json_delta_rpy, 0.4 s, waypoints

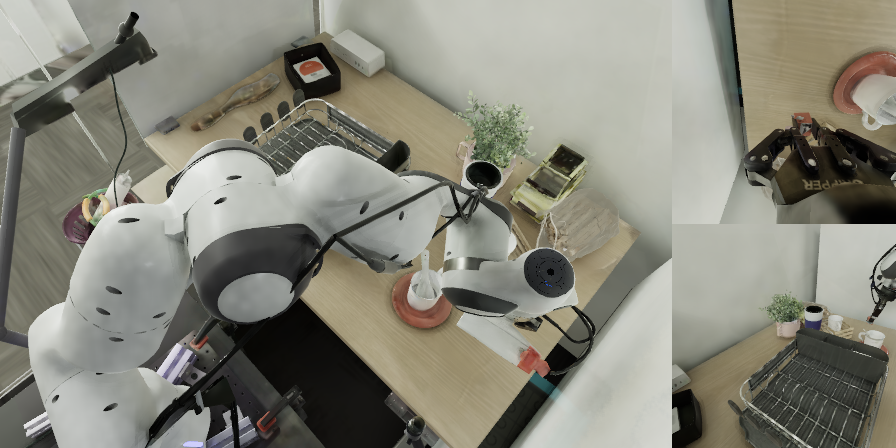R 602 -330 295, 24 3 -97, -11 99 0, 29. Camera 134 -315 1168, 38 37 -85, 70 -72 0

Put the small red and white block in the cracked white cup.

{"arm": {"position": {"x": 128.8, "y": 75.3, "z": 52.0}, "rotation": {"roll": 0.1, "pitch": 0.1, "yaw": 0.1}, "grip": 0.00}}
